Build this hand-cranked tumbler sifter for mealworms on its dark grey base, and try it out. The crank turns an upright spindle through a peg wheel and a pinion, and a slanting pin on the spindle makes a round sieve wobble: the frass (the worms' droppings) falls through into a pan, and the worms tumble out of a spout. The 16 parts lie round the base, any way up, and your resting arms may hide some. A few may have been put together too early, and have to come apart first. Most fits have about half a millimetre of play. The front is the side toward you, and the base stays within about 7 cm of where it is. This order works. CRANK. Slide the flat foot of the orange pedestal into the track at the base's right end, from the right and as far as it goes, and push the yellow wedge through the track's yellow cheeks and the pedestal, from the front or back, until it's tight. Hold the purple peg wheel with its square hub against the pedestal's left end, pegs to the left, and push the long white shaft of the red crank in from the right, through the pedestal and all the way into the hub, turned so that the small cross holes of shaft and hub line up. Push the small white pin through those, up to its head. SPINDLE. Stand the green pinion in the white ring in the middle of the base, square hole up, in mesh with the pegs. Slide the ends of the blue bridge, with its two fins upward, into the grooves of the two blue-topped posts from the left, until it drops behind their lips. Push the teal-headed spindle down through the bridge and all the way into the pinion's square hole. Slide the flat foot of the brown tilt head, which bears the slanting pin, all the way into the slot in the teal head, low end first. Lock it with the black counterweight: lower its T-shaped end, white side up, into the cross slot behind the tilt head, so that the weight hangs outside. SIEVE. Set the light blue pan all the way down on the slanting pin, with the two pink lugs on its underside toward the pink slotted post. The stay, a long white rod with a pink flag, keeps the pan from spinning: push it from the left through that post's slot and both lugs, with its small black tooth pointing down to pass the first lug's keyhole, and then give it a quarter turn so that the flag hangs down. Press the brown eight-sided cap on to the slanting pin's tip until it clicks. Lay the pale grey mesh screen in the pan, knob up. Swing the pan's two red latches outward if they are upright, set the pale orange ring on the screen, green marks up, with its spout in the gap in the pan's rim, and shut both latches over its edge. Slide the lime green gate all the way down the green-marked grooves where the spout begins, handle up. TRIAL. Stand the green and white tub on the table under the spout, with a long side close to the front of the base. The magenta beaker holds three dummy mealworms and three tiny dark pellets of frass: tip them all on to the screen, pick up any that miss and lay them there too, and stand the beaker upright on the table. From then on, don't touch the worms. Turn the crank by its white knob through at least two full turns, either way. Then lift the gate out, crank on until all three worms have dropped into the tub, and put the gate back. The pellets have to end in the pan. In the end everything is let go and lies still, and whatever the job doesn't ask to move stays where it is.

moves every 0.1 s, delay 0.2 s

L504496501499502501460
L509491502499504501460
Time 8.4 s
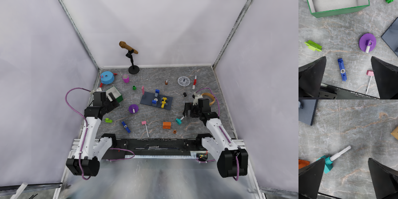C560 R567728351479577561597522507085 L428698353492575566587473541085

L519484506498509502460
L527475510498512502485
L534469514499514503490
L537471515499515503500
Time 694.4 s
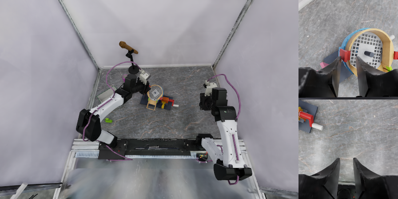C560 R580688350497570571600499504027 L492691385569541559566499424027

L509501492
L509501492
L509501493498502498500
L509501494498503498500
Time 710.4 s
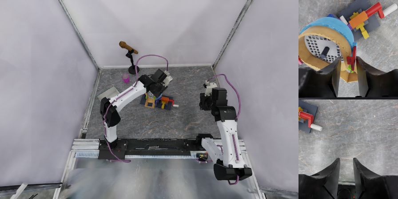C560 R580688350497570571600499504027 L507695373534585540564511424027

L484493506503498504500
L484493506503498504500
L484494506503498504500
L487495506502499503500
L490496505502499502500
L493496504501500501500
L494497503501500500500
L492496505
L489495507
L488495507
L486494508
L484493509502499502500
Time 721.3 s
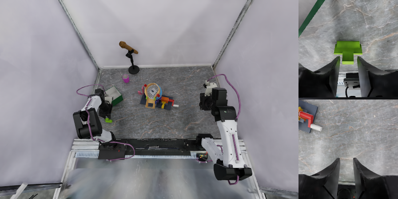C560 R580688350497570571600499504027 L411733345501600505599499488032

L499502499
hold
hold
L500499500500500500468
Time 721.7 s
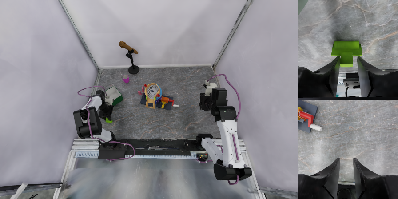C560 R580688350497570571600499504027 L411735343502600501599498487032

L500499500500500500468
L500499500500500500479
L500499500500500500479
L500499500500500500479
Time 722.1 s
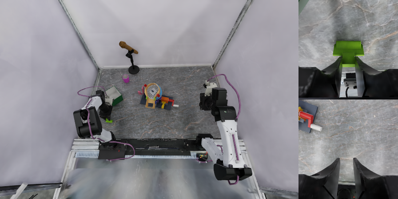C560 R580688350497570571600499504027 L411735343502600501599498487022

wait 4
L499491503502500500490
L499483506503500501490
L502476509504501501490
L506469512505501501490
L517464516507503500490
L528461518507504499490
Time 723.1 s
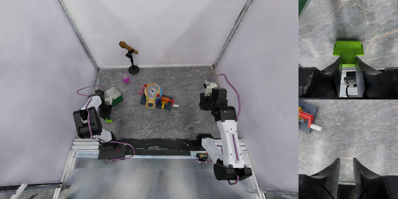C560 R580688350497570571600499504027 L410733344502600502599498487022

L537463519507505498490
L541465519507503497490
L541469517506502496490
L543471516506501496490
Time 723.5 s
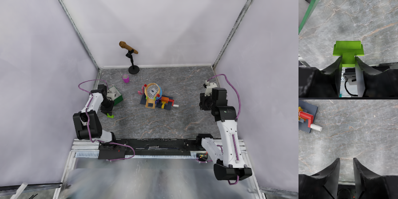C560 R580688350497570571600499504027 L417723349502600507598499479022

L544472516506501495490
L546473516505500495490
L534480511503499495490
L533481510503498495490
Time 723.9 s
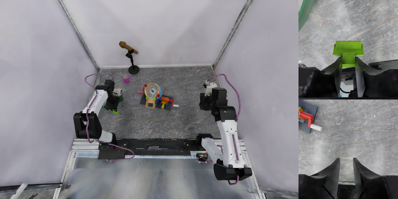C560 R580688350497570571600499504027 L429716354505599513596499474022

L535481509502498494490
L542477511503499494490
L537479511504500494490
L537479510503499494490
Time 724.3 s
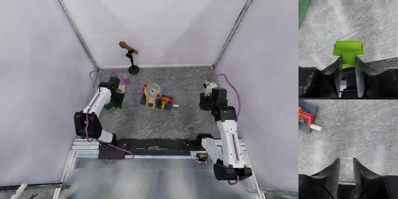C560 R580688350497570571600499504027 L438711357508598515596496472022

L537479508502498494490
L543475510503499493490
L538480508503499494490
L537480506503498493490
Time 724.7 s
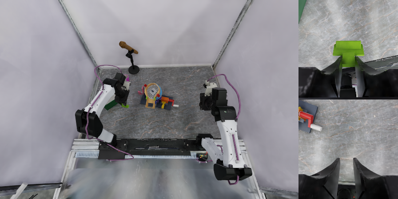C560 R580688350497570571600499504027 L448705360513597518595493470022

L538479506502498493490
L545475507502498492490
L539479507502499493490
L539480505501498492490
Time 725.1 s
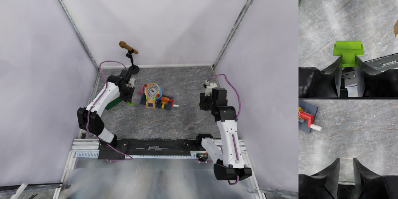C560 R580688350497570571600499504027 L459699362517596521595490469022

L539480503501497492490
L546477504501498492490
L538481503501498493490
L538483503501498492490
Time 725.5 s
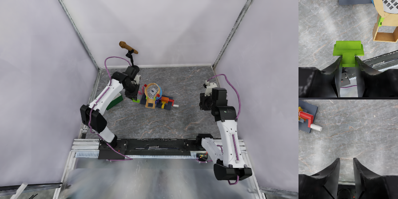C560 R580688350497570571600499504027 L469694364522595522594486469022

L534486502500497493490
L536485503500497493490
L532486503501498493490
L528490503501498493490
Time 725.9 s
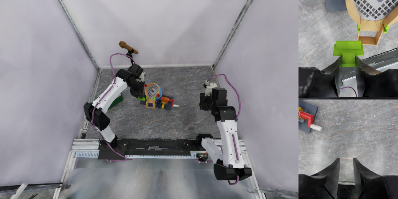C560 R580688350497570571600499504027 L478690365526594523593482469022

L524492504501498494490
L525493506502498494490
L525493506503499494490
L521493505503499494490
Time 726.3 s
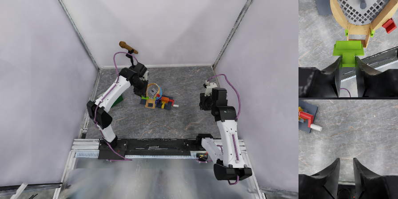C560 R580688350497570571600499504027 L484688366529593524593479471022

L519495505503499494490
L518497506503499494490
L518499506502499495490
L516501504501500496490
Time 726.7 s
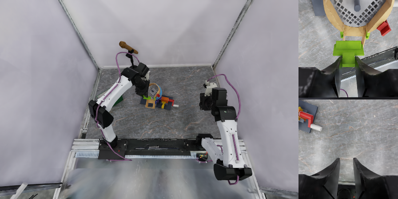C560 R580688350497570571600499504027 L487689366530593523593478471022

L514503502500500497490
L513501502501500497490
L512499501502500496490
L512498502502500496490
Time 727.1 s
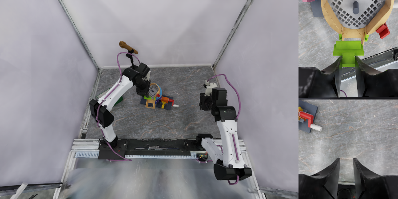C560 R580688350497570571600499504027 L488690366530593523593477472022

L511498502502500496490
L511499501501500497490
L511499501501500497490
L510499501501500497490
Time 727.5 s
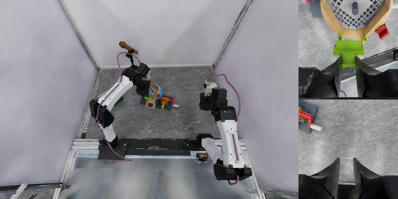C560 R580688350497570571600499504027 L488690367530593523593477472022

L507499501
L504500501
hold
hold
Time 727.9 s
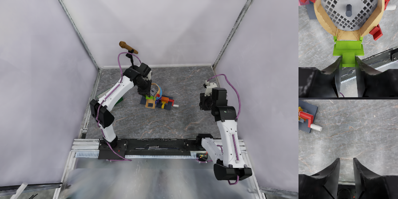C560 R580688350497570571600499504027 L491689367533591524592475472022

hold
L499501499
L499501499
L499501499
hold
L499501499
L499501499
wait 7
L497503499502501502490
L495505499505502503490
L495504500505502502490
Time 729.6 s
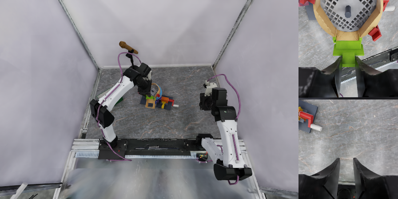C560 R580688350497570571600499504027 L491689367533591524592474472022

L497499503508502501490
L499492507511502499490
L502491508510500498490
L505491509508500496490
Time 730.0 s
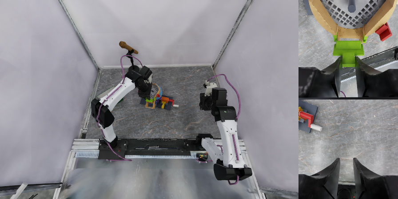C560 R580688350497570571600499504027 L490694364530593520593477471022

L505491509506499496490
L504491510506499496490
L504491510507499497490
L503491510507499497490
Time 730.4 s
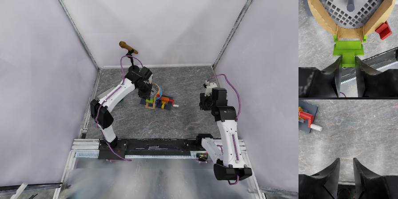C560 R580688350497570571600499504027 L490695364530593522593477469022

L503491510507499497490
L503491510507499497490
L504491510506499497490
L503491508505499497490
L500492504504499498490
L499493502
L499494501
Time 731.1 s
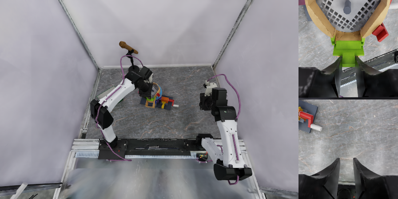C560 R580688350497570571600499504027 L492694366532591525592476469022

L499496501
hold
hold
hold
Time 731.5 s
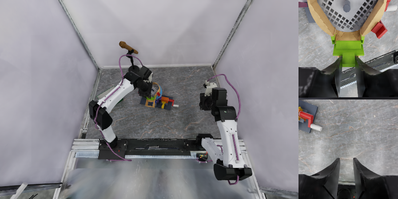C560 R580688350497570571600499504027 L491692366533590527592476468022

hold
L500502501
L500502501
L501503501
L501503501
L501503501
L501503501
L501503501
L501503501
L501503501
L501504502
L502505502
L502505502
L502505502
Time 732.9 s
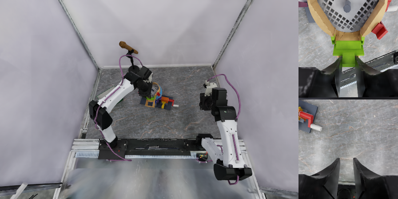C560 R580688350497570571600499504027 L491693366533590527592476469022

L502504502
L502504502
L502503502
L502502502
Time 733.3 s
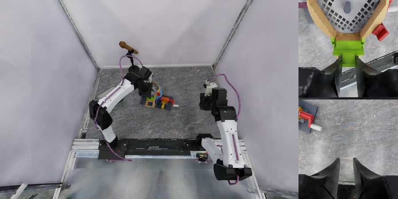C560 R580688350497570571600499504027 L492694366533590528592476469022

L502502501
L502502501
L502502501
L501502501
L501502501
L501502501
L501502501
L501502501
L501502501
L501502501
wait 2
L501503502
L502506502
L503509503
L504511504
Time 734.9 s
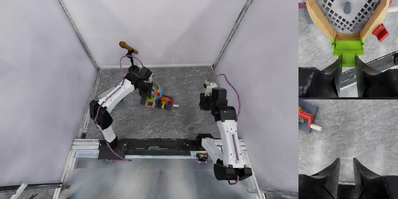C560 R580688350497570571600499504027 L492694366533590527592476469022

L503509505
L503509507
L504509509
L500500500500500500490
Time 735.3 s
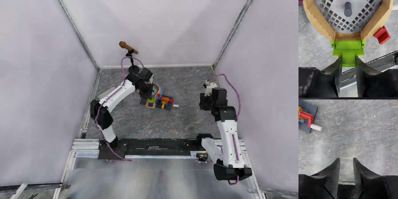C560 R580688350497570571600499504027 L492696365532591526592476469022

L500500500
L500499500
L499498500
L499498499
L498497499
L498497498
L498497498
L499498500502499500490
L500500503503499500490
L500502505505498499490
L501504507506498499490
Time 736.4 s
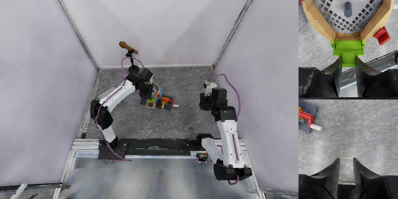C560 R580688350497570571600499504027 L492697365532591525592476469022

L501504508506498499490
L502506508505498499490
L502509509504498500490
L503511509504498500490
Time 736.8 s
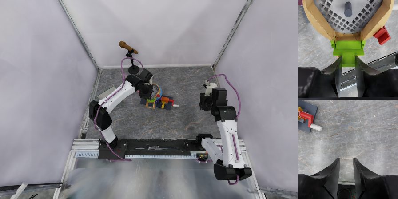C560 R580688350497570571600499504027 L492697365533590527592476468022

L503513510504498500490
L504515510505497500490
L504517511505497500490
L504516510505497500490
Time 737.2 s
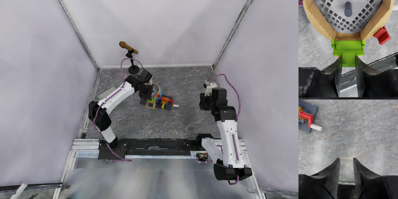C560 R580688350497570571600499504027 L492697364533590529592476468022

L504516510505497500490
L500500500500500500490
L500500500500500500490
hold
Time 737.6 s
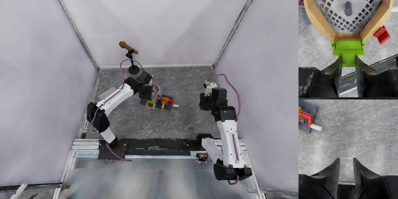C560 R580688350497570571600499504027 L492697364533588532592477468022

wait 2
L500503503
L501504505
L501506508499500501490
L502507510
L503509512500499501490
L503509511
L504512511501500502490
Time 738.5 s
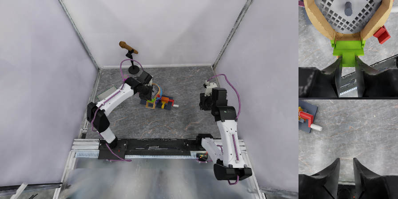C560 R580688350497570571600499504027 L492697364533589532592477468022

L505515511
L506517511501499503490
L506520512502499503490
L505521512502499503490
L506522513503499504490
L507524513504498504490
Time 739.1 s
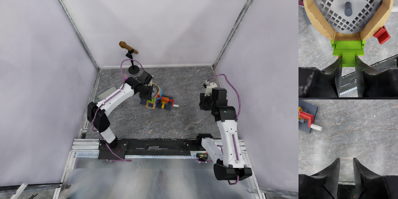C560 R580688350497570571600499504027 L492698364533589532592478468022

L507524513505498504490
L507523513505498504490
L500500500500500500490
L500500500500500500490
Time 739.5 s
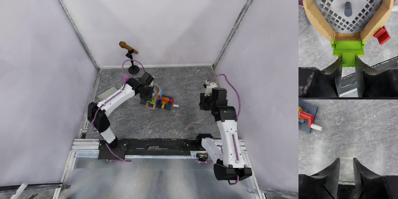C560 R580688350497570571600499504027 L493698363530589534593481467022

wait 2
L500503503
L501505505501499500490
L502507508
L502509510502499499490
L503511512503499499490
L503511512503499499490
L504514511503499500490
L505517511503499500490
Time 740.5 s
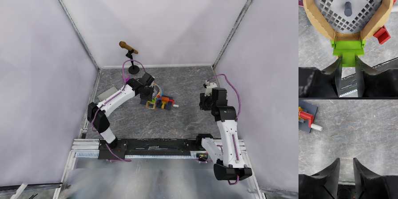C560 R580688350497570571600499504027 L493698363530589535593482467022

L505519511503499500490
L505522511503498500490
L505525512503498501490
L505527512504498500490
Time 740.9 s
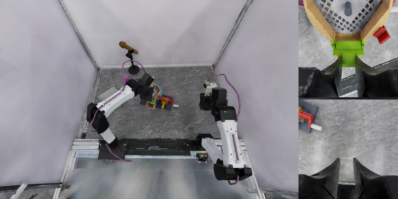C560 R580688350497570571600499504027 L493698363531588536592481467022

L505528512505497500490
L500500500500500500490
L500500500500500500490
hold
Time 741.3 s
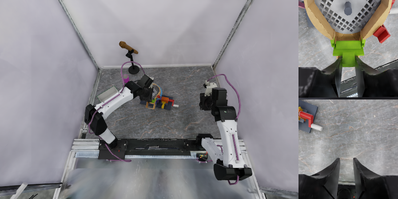C560 R580688350497570571600499504027 L493698363532586540592481466022

L500502500
L500502500
L500504502
L501506505498500501490
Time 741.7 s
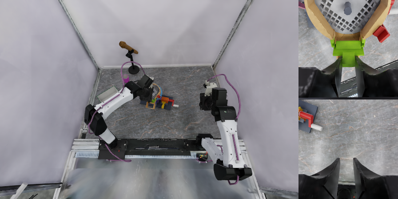C560 R580688350497570571600499504027 L493698363532586540592481466022

L501508507
L502510509497500502490
L503512510497501502490
L503513511497501502490
L503516512497501502490
L503518513497501502490
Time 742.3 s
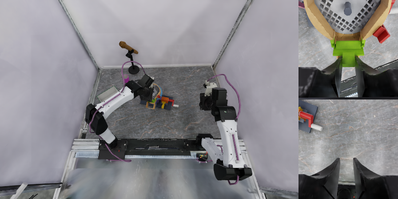C560 R580688350497570571600499504027 L493698363531587539592482467022

L504521513496500503490
L504524514496500503490
L500500500500500500490
L500500500500500500490
